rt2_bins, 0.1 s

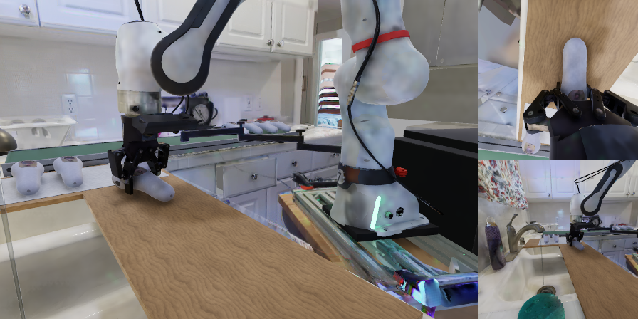R 519 -59 30, 7 -6 -100, 73 68 1, 61. Camera 400 591 237, -16 -96 -22, -99 17 0

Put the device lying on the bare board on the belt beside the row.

0 127 129 144 128 128 128 195
